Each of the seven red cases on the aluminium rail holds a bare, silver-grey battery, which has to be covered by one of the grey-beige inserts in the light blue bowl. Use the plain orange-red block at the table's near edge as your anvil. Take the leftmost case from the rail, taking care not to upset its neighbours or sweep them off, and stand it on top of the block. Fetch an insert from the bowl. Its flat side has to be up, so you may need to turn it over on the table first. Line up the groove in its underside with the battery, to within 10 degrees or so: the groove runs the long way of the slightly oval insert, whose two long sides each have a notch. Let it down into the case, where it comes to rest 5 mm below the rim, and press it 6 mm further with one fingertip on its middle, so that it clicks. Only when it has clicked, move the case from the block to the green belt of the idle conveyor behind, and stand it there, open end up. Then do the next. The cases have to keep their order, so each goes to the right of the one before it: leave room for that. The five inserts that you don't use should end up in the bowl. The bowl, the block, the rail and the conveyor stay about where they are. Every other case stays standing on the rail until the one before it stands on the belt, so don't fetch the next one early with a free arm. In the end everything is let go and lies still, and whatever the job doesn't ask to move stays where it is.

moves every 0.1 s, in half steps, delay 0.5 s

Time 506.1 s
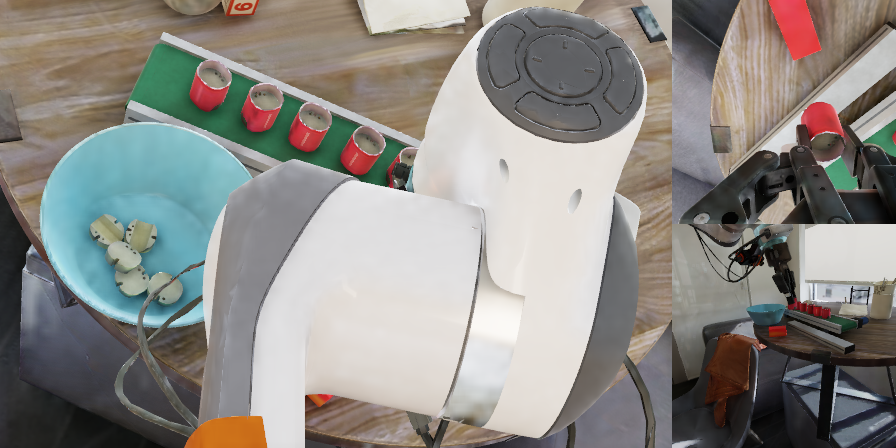C557 R571648323524596513459498591029e519572199

R570512586497510503490
R571524590497508503490
R554526576497504503490
R546538568
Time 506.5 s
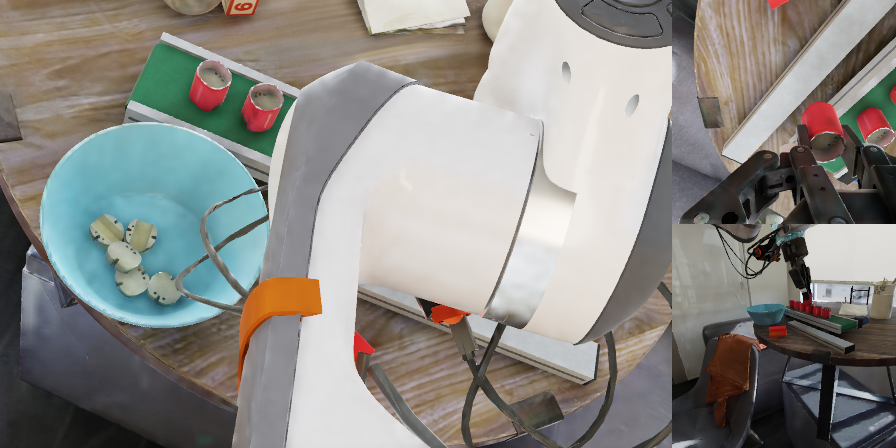C557 R579646331525596511465499594029e519576211

R534544559497500503490
R524538547
R519540538
R513538532497496506490
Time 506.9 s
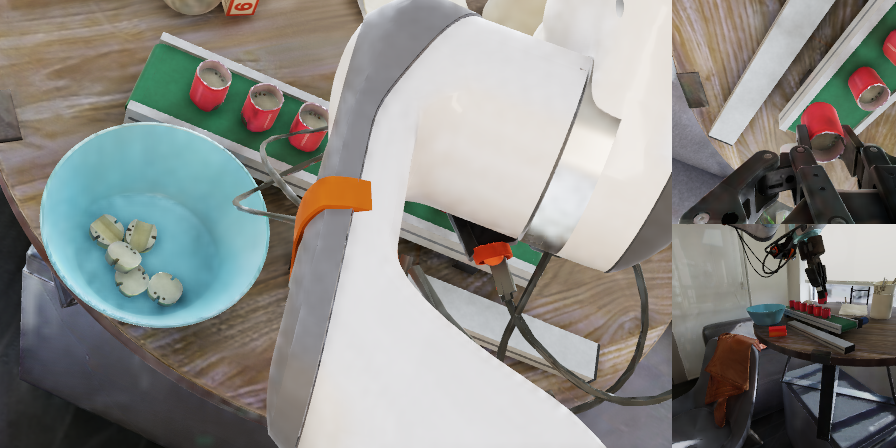C557 R588646340526596509471499596029e521582222

R510534527499496507490
R507532524500496506490
R504532521500496506490
R503530520500496506490
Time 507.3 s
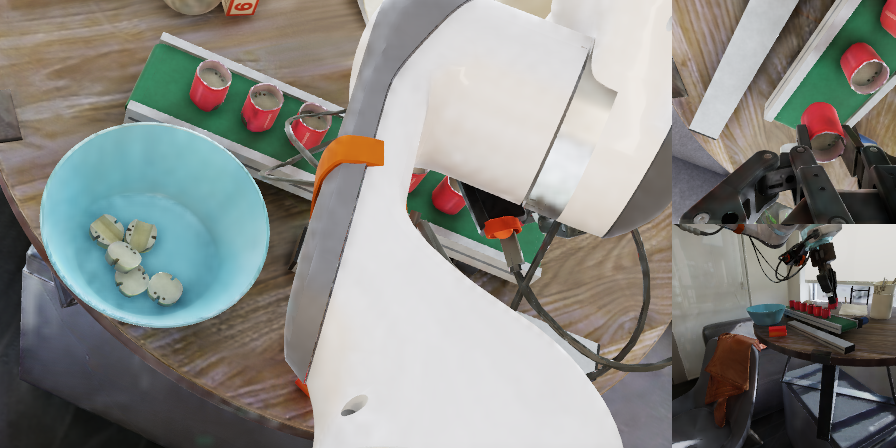C557 R593651345527596508473500596029e523587230

R502530521501496504490
R502532521503496506490
R502528521503496506490
R503528520503496506490
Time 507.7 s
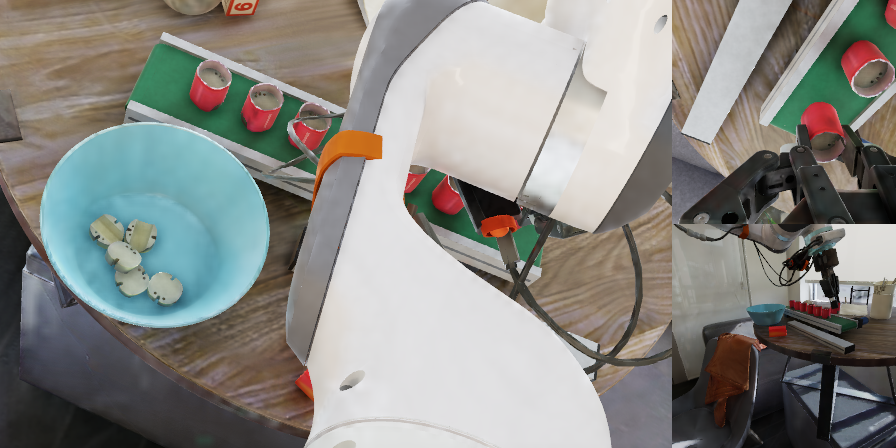C557 R594655346527596506473501596029e523589232

R502526518503496506490
R502524518503496506490
R502522518503496506490
R501520516503496506490
